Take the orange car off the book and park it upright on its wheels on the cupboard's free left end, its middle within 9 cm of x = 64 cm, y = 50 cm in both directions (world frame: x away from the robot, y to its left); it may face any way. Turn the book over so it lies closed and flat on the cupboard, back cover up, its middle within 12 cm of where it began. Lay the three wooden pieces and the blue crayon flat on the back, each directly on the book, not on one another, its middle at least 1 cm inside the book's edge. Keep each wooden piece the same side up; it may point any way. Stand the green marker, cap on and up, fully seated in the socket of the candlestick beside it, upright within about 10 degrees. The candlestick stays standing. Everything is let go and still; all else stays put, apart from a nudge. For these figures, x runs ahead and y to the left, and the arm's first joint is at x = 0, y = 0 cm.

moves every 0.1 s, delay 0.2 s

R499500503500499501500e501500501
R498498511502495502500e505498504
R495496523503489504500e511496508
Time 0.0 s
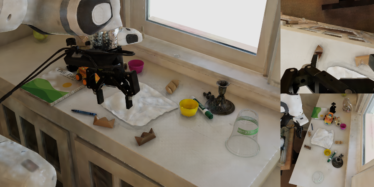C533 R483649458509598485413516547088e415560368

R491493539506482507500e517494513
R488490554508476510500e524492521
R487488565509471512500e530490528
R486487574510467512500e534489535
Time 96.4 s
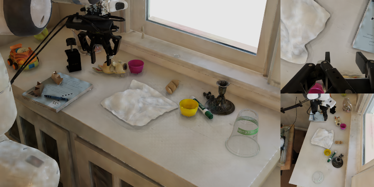C533 R470649521501600500405501530049e435558409

R546501507500503501500
R546501507500503501500
R547501507500503501500
R547501507500503501500
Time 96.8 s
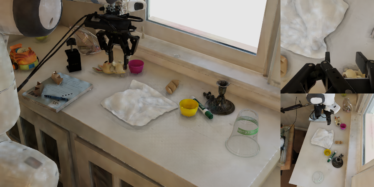C533 R484649522501600500407501537049e439559413

R547501507500503501500
R547502508500503501500
R547503508500503501500
R547505508500503501500
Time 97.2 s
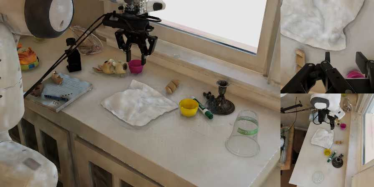C533 R499649523501600499410501544049e444562418

R546507509500503501500
R542509509500503501500
R532508509
R526507508501500502500
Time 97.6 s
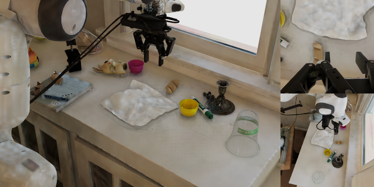C533 R513650524501600499413501550049e449565423

R521506508501500502500
R518505507
R516504507
R513504506502499502500
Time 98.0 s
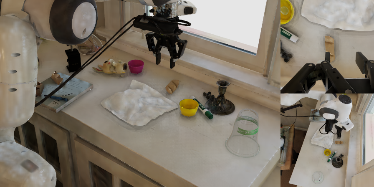C533 R522653525501600498416502554049e454568427

R508503506502498502500
R507503506502498502500
R506502506502498502500
R507503505502498502500
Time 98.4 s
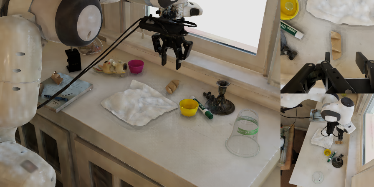C533 R526654525501600498417502555049e456570429

R507503505502499502500
R505503505502498503500
R502502505502498503500
R500501505502498503500
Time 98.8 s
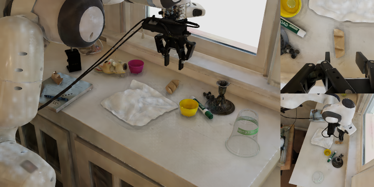C533 R528654525502600498417503556049e457571430

R498500505502497503500
R497500505502497503500
R497500505502497502500
R498501504502498502500
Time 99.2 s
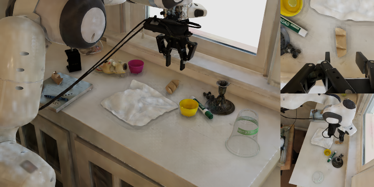C533 R529655525501600498417502556049e457572431

R499501503
R499501502
hold
hold
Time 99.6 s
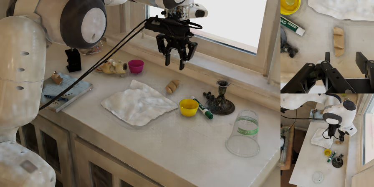C533 R529655526499600500416499555049e458572431

hold
hold
hold
hold
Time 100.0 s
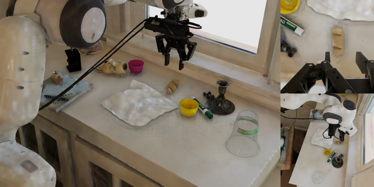C533 R528655527499600499416500554049e458572431

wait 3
R500505500500499499500
R499510500500498499500
R498523500500496499500
R498534500500494499500
R498530499500494499500
R498530498500495499500
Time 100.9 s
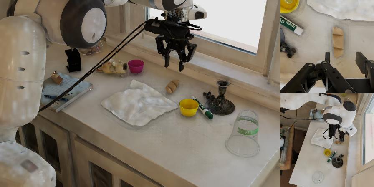C533 R529657527499600499415500553049e458573432

R498526498501496499500
R498520498501497499500
R497518498
R497516499
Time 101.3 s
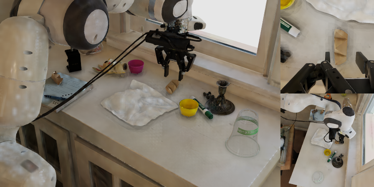C533 R529666527499600499413500550049e459574433

R498516499
R498515499
R498512499
R497511499
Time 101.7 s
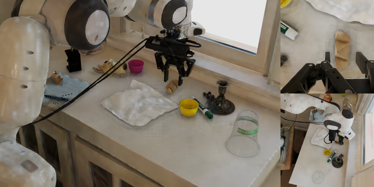C533 R529671527499600499413500549049e459575434

R497511500
R497511500
R497510500
R497508499
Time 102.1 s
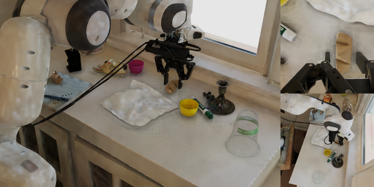C533 R529673526499600499413500549049e459575435

R497505499
R497503499
R498502500
R498502500
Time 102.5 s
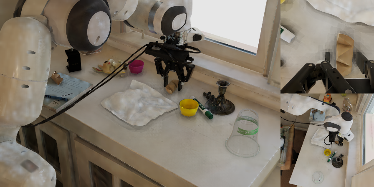C533 R528675526499600498413500549049e460576435

R497502499
R497501499
R497499499
R497498499
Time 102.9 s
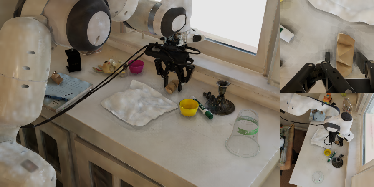C533 R529676527500600499413500548049e459576435

R498498498
R499498498
R500498498
R500498499
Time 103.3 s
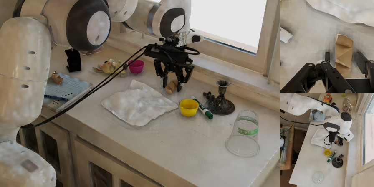C533 R528676527500600499412500548049e459575435

hold
hold
hold
hold
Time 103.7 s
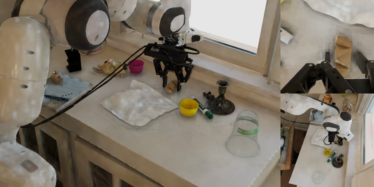C533 R528676526500600500412500548049e459575434

R501501500500500500460
R501501500500500500460
R501501500500500500460
R501500500500500500463
R501500500500500500472
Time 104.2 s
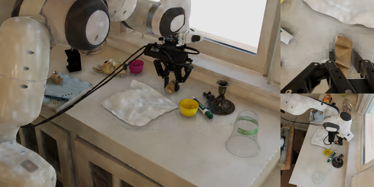C533 R528676526500600500412500548032e459575434

R501501500500500500477
R501501500500500500477
R501500500500500500477
R501500501
R500500501
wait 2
R501494501
R501488501
R499473501
R497459500
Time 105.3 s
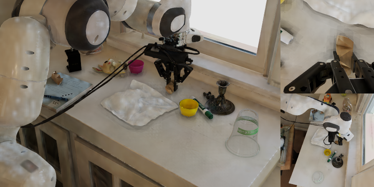C533 R528676526500600500412500548022e459575434

R486453498499503500490
R476452496498505501490
R465459495498508501490
R458465495497511501490
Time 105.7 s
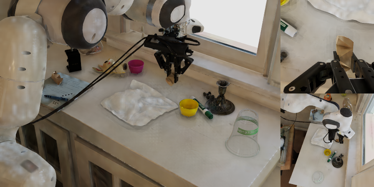C533 R527666527501600502412500548022e457572432

R453473494497512501490
R450478492497513501490
R449483489497514500490
R448487488497515500490
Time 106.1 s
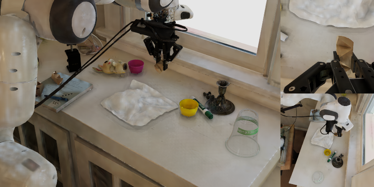C533 R517656529500600502416499555022e452568428

R448491486496515500490
R448495486496515499490
R449497486497515499490
R450498487497515499490
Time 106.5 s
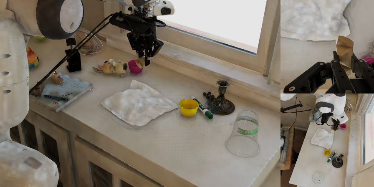C533 R502652529499600502423498564022e446564423

R451498488498515498490
R453498489499515498490
R453498491499515497490
R454498491499515497490
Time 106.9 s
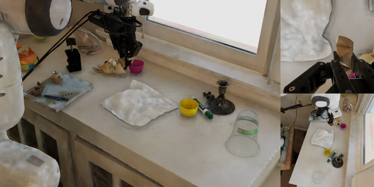C533 R486652527498600500432498573022e441561419

R454499492499515497490
R454500493500515498490
R455503493500514498490
R456506493500514498490
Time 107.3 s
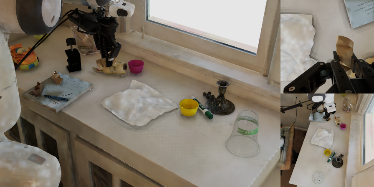C533 R471652527498600499442499581022e437559415

R457511493500514498490
R457514493500515498490
R461517494500514498490
R465518494500513498490
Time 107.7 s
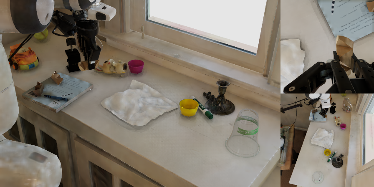C533 R457655526498600499451499587022e434558412

R477513495500510498490
R487515495500507498490
R494516496500506498490
R498515497500505498490
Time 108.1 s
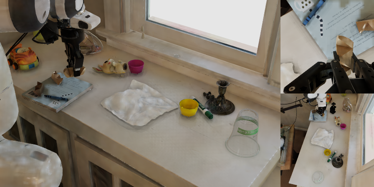C533 R446661525498600499459500591022e432558412

R499515498500504498490
R499514500500503498490
R500512501500503498490
R500511502500503498490
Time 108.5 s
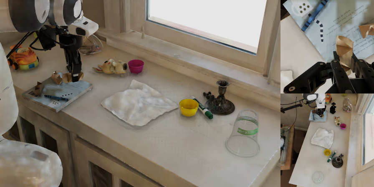C533 R445665524498600500461500592022e432558412

R500511502500503498490
R500508502500503498490
R500507502499503498490
R500506502499503498490
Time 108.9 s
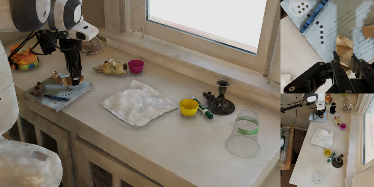C533 R445668524498600500461499592022e432558413

R500506503500503498490
R500507503500503498490
R500505502500503498490
R500504502499503498490
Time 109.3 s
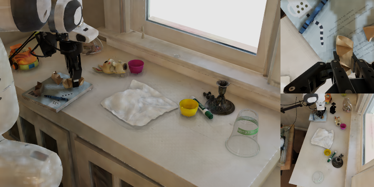C533 R445670524498600500461499592022e432559413

R500502502499503498490
R500501502499503498490
R500501502500503498490
R500501502
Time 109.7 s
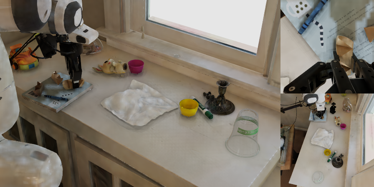C533 R445671524499600500462499592022e432559414

R500501502
R500501502
R502500502
R502500501
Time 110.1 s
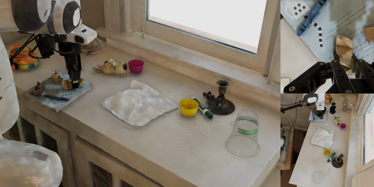C533 R444671524500600500463500593022e432559414

R502499501
hold
hold
hold
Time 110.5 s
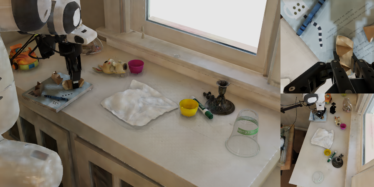C533 R445671524500600500464500593022e432559414

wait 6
R500500500499499500518
R500500500499499500518
R500500500499499501518
R500501499499499501510
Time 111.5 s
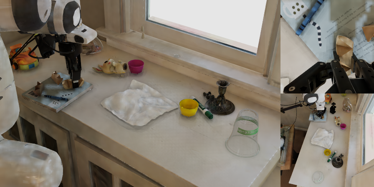C533 R445671525500600500464500593026e432559414

hold
hold
hold
R500499498
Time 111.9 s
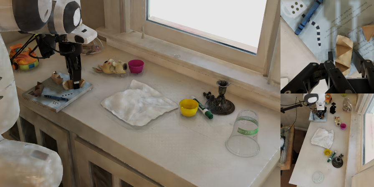C533 R445671525500600500464500593040e432559415

hold
hold
hold
hold
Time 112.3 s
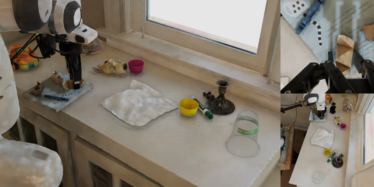C533 R445671525500600499463501593040e432559415

R499493500
R499487500
R500472499
R501460498501502501500
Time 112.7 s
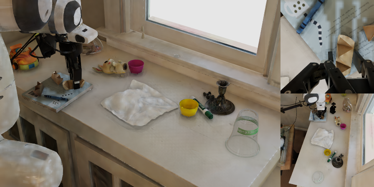C533 R445671525500600499463501593040e432559414

R510454492501505502500
R518454488501508503500
R526460483501511504506
R531467481501513505506
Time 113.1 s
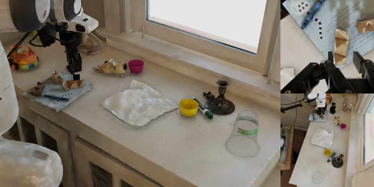C533 R446661525499600499465501594040e432558412

R534473479501514505508
R536477479501515506500
R537482478502516506500
R538486478502517506500
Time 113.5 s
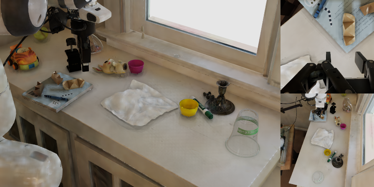C533 R456651520495600499477499597049e432557406

R538491477502517506500
R538495477502518506500
R538498476503518506500
R538500475503519506500
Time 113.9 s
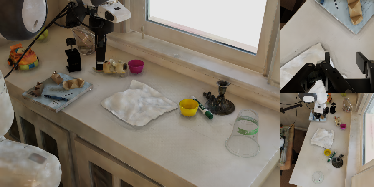C533 R469646514488599502493497600050e434556402

R537501474503519506500
R537501474503519506500
R537501474503519506500
R537501475503519506500
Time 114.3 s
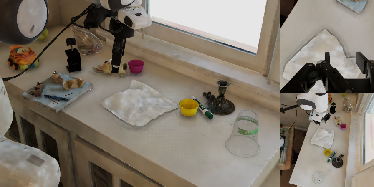C533 R483646508483598507510495599050e436556401

R536501475503520505500
R536501476503520505500
R536502476503520505500
R537502477503520505500
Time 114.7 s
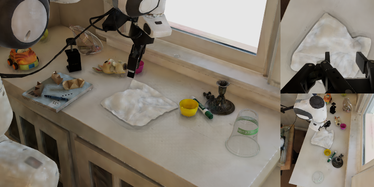C533 R496646501479597513527493596050e438556399

R538503478504521505500
R540503479504521505500
R541504480504521505500
R543505482504522504500
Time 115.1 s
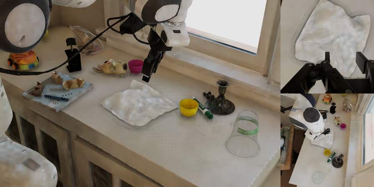C533 R508645494477595521543491590050e439556398

R544504483504522504500
R547504485504522503500
R548504485504522503500
R549504485504522503500
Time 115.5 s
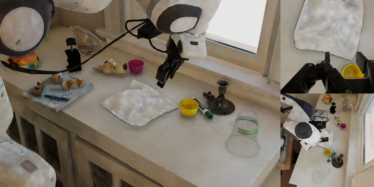C533 R520645487476592530558490581050e441556397

R550506485504522503500
R551508485504522503500
R550511485504522502500
R547512486504520502500
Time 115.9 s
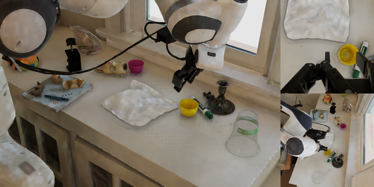C533 R533645481478589539572488569050e445557398

R537511489502517501500
R532511491502515501500
R529510493501513500500
R527509494501512500500
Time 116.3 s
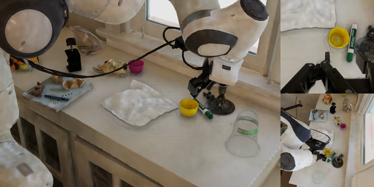C533 R544647476482587546582487556050e448558400

R524509494501511500500
R522508494501511500500
R518507495500509500500
R516507495500508500500
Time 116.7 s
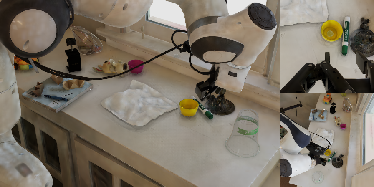C533 R549649474485586549585487550050e450559402

R516507496500508500500
R517507495500509500500
R518508495500509500500
R515507495500508500500
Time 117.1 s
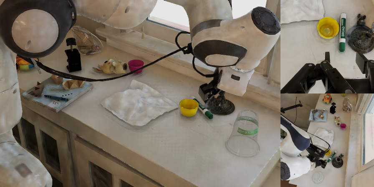C533 R552649473486585551587487547050e452559402

R513506496500507500500
R511506497499506500500
R510505498499505499500
R509505498499505499500
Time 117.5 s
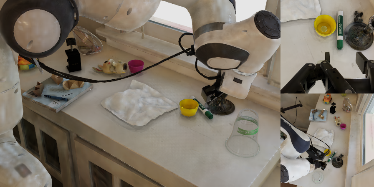C533 R554650472487585552589487545050e452560403

R508505498499505499500
R506504498499505500500
R503503499500504500500
R501502500
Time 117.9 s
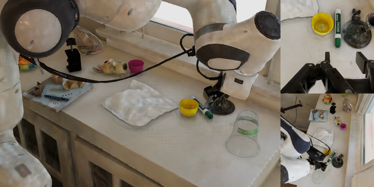C533 R555651472489585552589486543050e453560403

hold
R497501500
R497500500
R497500500
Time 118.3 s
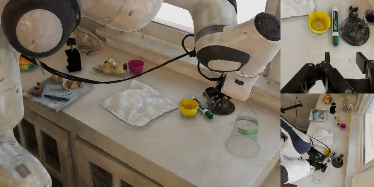C533 R557651472490585552590486540050e453560403

R497499500
R498498500
R498498500
R498498499
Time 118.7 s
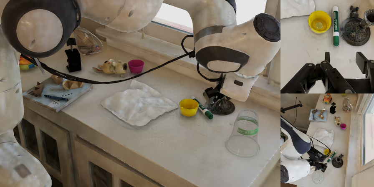C533 R556652472490585552591486540050e453560403

R498498499
R498498499
R499499500
hold
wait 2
